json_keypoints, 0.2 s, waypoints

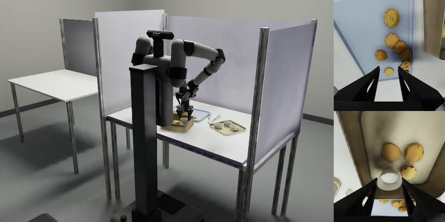R 291 -5 46, -2 1 -100, -29 96 1, 58. L 441 120 86, 0 0 -100, -100 8 0, 45. Base. Camera -1311 -1150 819, 73 59 -34, 63 -78 0
{"right": {"points": [293.8, -6.1, 165.5, 302.2, -42.7, 45.1, 279.8, 31.8, 46.0]}, "left": {"points": [441.9, 119.3, 206.3, 409.1, 122.5, 86.5, 473.9, 117.1, 86.2]}, "base": [0.0, 0.0, 0.000]}

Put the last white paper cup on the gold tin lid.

{"right": {"points": [296.0, -5.9, 194.3, 304.9, -41.5, 74.0, 283.4, 31.0, 74.7]}, "left": {"points": [441.7, 119.3, 206.3, 408.2, 122.5, 86.4, 474.3, 117.0, 86.2]}}
